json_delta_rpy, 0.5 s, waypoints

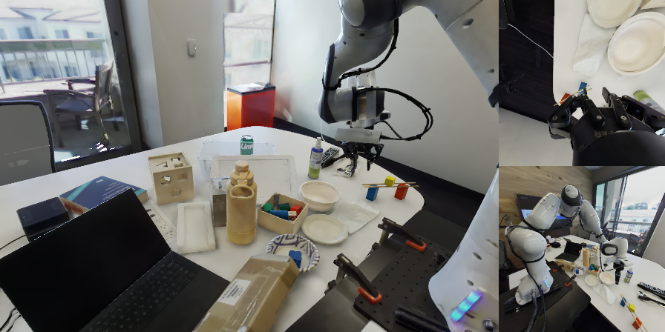R 422 -379 164, -14 -18 -97, 95 24 -18, 42. Camera 29 524 632, 65 -59 -47, -66 -75 3

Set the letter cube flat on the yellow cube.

{"arm": {"position": {"x": 67.1, "y": 190.4, "z": -10.5}, "rotation": {"roll": 12.7, "pitch": -3.8, "yaw": 12.1}}}
